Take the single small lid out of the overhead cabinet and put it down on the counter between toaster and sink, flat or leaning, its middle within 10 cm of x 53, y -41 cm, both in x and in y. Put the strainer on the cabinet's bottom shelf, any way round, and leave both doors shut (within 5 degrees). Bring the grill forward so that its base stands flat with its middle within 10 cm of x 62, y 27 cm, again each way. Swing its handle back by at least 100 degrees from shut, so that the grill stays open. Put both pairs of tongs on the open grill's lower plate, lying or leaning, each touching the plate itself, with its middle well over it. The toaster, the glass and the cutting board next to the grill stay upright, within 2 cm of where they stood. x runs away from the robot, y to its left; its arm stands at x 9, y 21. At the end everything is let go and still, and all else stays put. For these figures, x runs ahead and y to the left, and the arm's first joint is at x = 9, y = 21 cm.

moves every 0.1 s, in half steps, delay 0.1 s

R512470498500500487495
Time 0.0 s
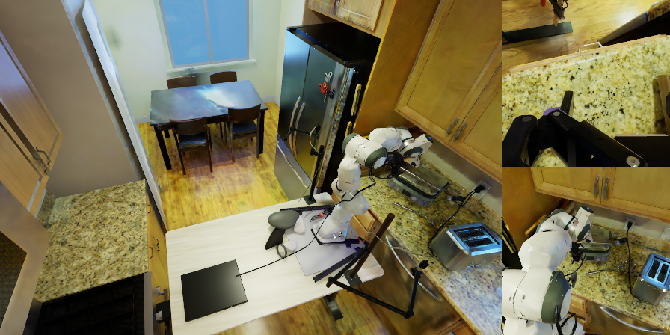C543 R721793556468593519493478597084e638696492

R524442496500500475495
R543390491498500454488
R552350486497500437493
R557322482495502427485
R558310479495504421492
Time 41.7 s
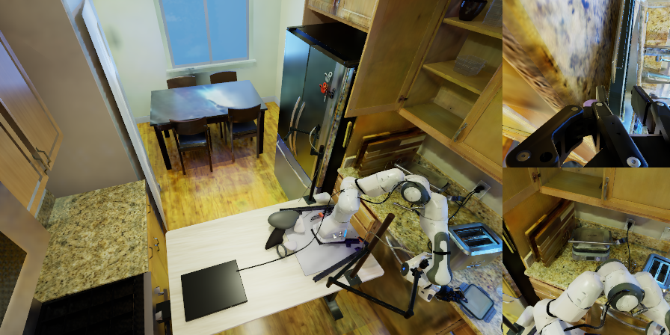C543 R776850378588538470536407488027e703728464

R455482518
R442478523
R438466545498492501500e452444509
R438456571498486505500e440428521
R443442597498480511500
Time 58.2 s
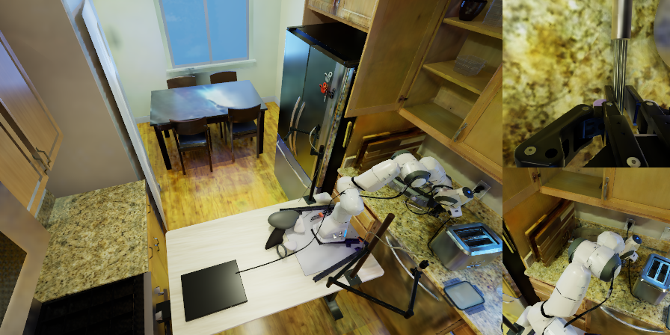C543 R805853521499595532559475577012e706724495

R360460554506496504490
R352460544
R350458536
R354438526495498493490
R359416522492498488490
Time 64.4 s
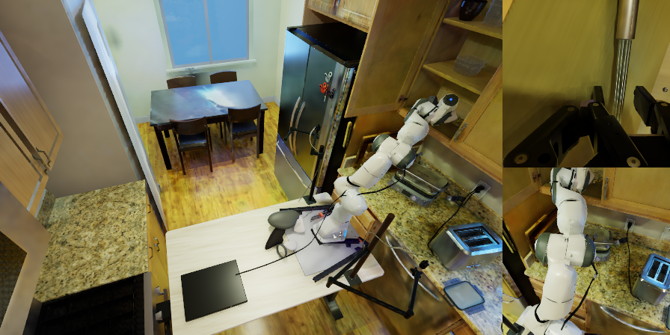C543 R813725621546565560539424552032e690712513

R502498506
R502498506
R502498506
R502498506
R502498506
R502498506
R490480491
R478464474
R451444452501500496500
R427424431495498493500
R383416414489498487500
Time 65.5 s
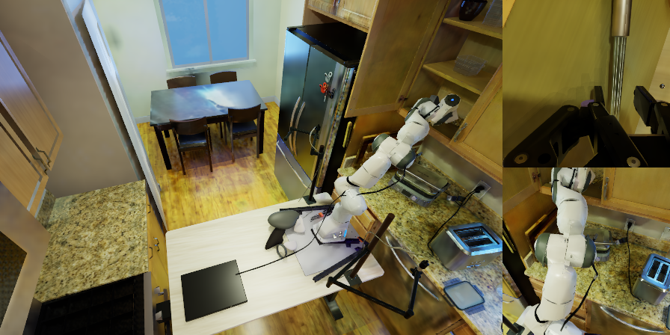C543 R811720617546564562540423550032e684709511

R349418403483500483500
R322426393478500480500
R309436387476500479500
R303440387472496476500
R302440386469494473500
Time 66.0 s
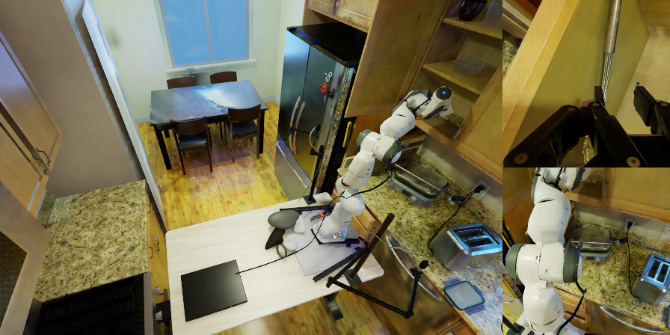C543 R781703603551563558530424557032e652698504

R302434396468486469500
R298430408467478467500
R294424427464468464505
R292418440463462462505
R293414450463456460508
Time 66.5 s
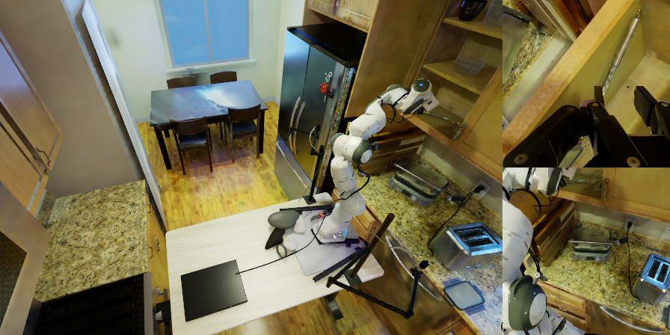C543 R749690591556564553509432573037e622699499

R295414454463452460500
R299414459460452459506
R304416461459452457500
R308420475459454457500
R312422486459454457500
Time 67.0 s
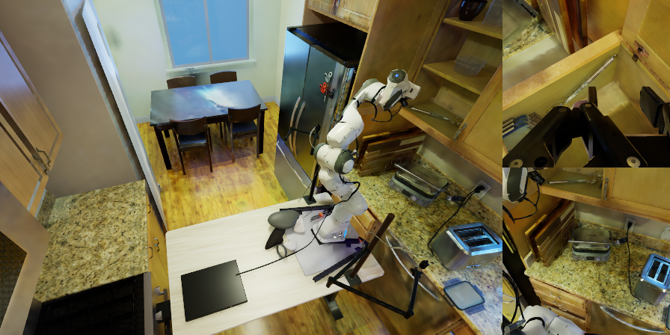C543 R712675586555563555472452583043e603707489

R319428503462456458500
R325432515463458460500
R333442532464462460500
R339446542465466461500
R350452555468468463500
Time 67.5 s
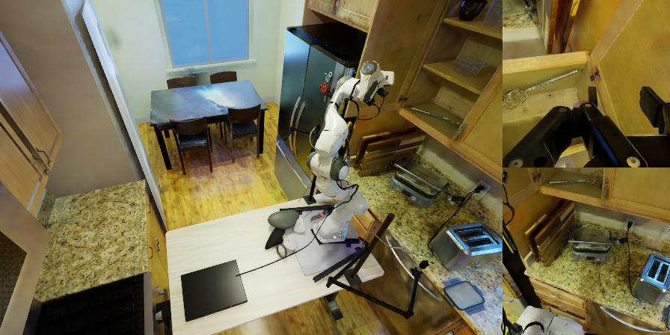C543 R675666591555562556442481579043e596712484

R359454563470470464500
R386458574477478472500
R411462585482484479500
R447464578489490487500
R473464567493494492500
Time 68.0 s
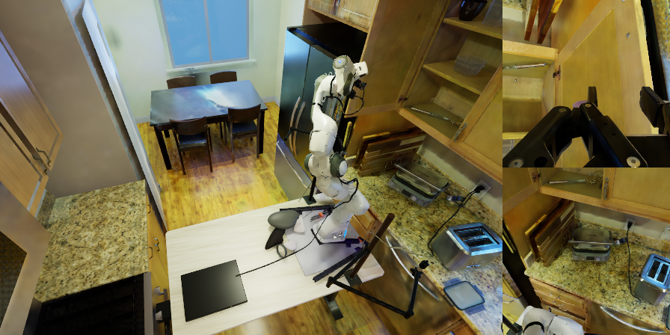C543 R655665605557560556431498573043e595712487

R491464539496498495500
R495464517
R494464500
R490466495
R489470493
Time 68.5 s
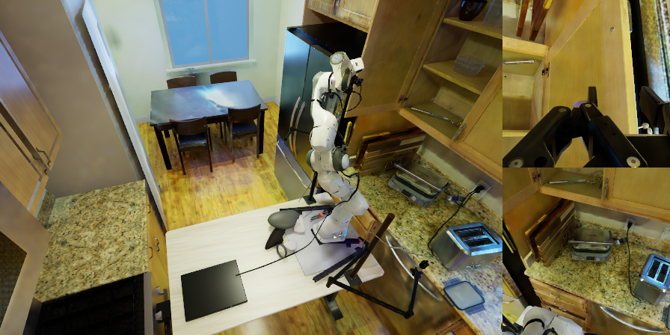C543 R655663611556561555431499572043e598709493

R490474495
R493480498
R497488499
R500496500
hold
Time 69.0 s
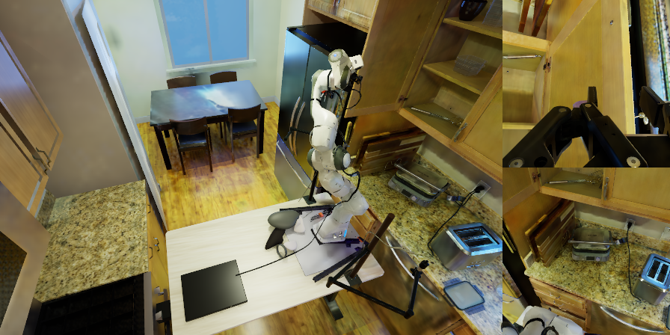C543 R654660610558560555431500572043e599708494

hold
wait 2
R505504520
R510508539
R518508557
R522504567
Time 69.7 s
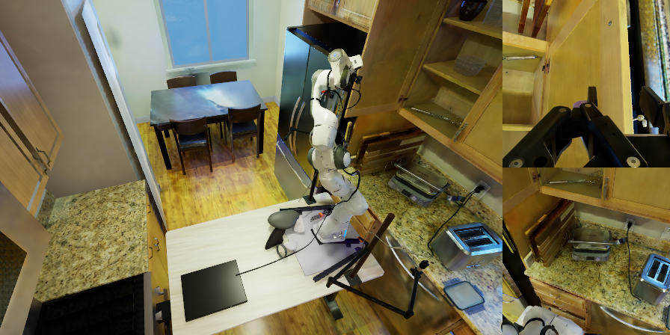C543 R654662613558561554431501572043e600708496

R530500566
R534496560
R536494549
R538492542
R539492526
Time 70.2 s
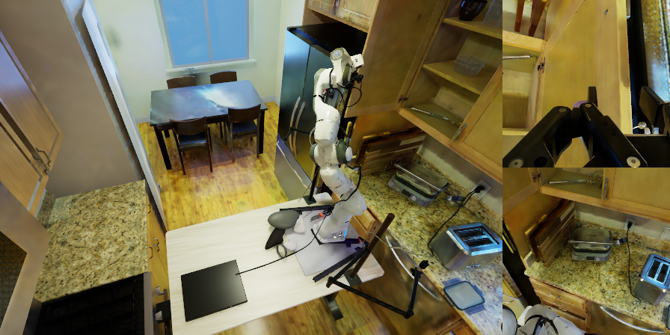C543 R661664623558562553432501573043e604706501

R540492516
R538492476504502499500
R543492442503506497500
R559492403503512497500
R573494372502516495500
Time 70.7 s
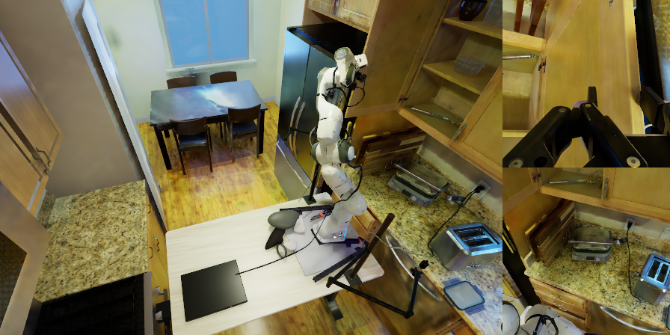C543 R665663617558562553433499575043e604706499

R587496357502520493500
R596500353502522493500
R606502356502522493500
R612502362502522493500
R621502370501522491500e464526477
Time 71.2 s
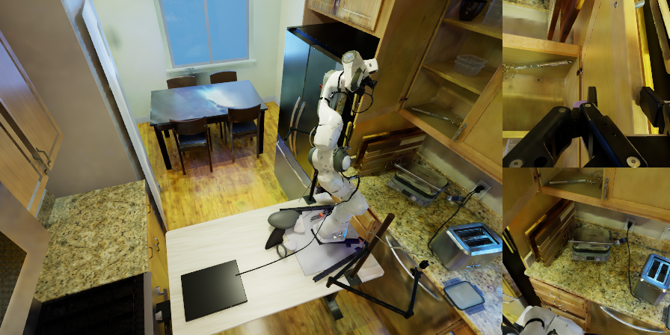C543 R675663595563563546442499582043e599709491

R627502379501520491500e473520484
R634502387501518491500
R639502395501518491500
R645502406501514491500
R647502418501512491500
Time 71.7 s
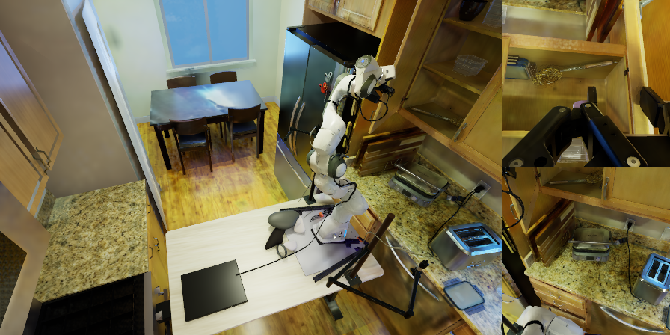C543 R693663571569563536454500589043e596711488

R647502431504508492500
R649502441504506492500
R651502453502504493500
R652502461502504493500
R651502472502502493500
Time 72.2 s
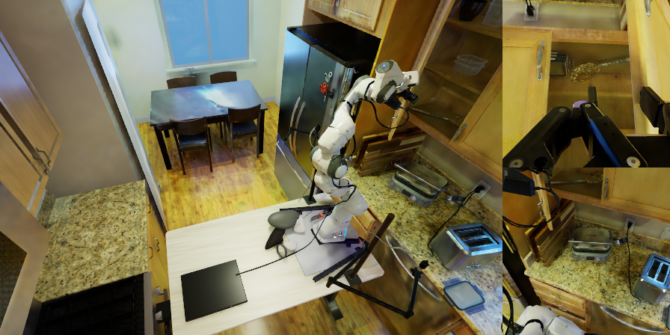C543 R717663554573562529463500593043e600708489

R652502480502502495500
R651502489502500495500
R650502498501500496500
R651502508501500497500
R651502514499500498500
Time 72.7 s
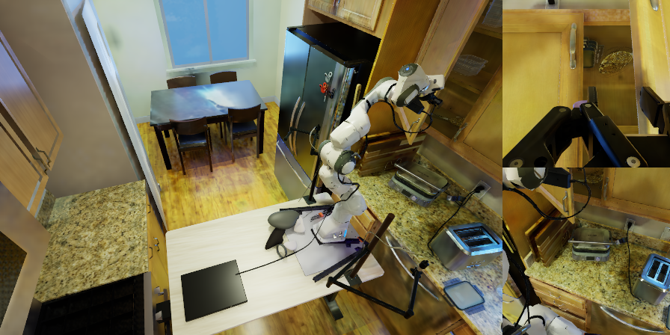C543 R743663545576561523471500596043e611702492

R648502524499498498500
R647502531499498498500
R625502534
R602502536
R551514529492488501500
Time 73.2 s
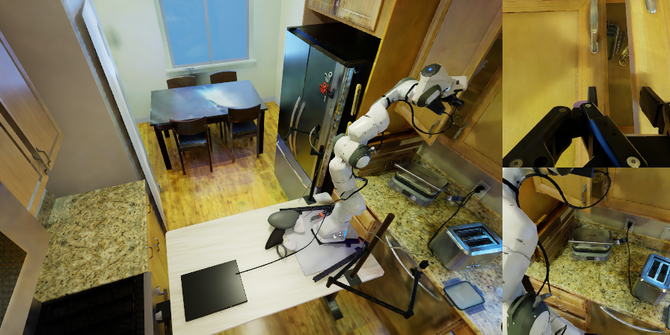C543 R768664545576562521473500596043e626697496

R508524516484482503500
R451550507472468510500
R410576502464456517500
R388590502462452520500
R380596498464450519500e422518471
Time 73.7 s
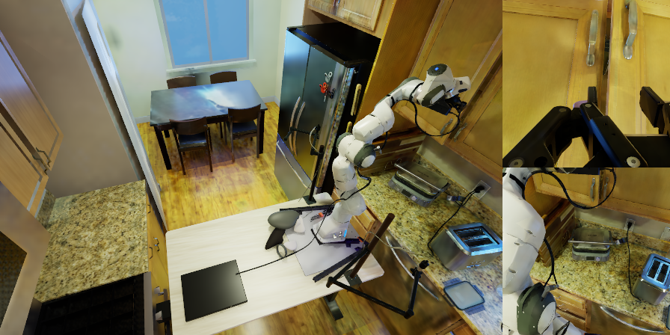C543 R764672546568571521459513590043e629697495

R397586498472458516500
R416576498477464512500
R446556502488474508500
R468540505496482506500
R481528507499486504500
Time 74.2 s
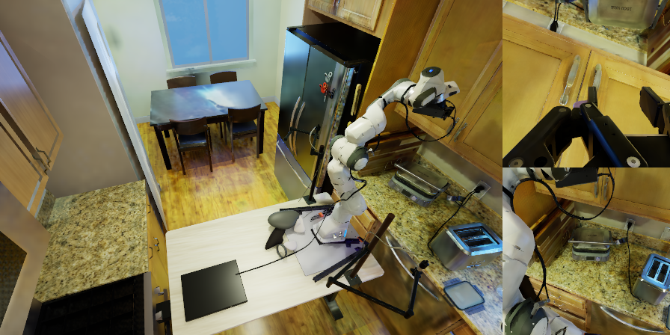C543 R751682544559578520444522580043e621699493

R486522507501488502500
R486520509501490502500
R486518509503490501500
R487514507503492501500
R491508503502494499500
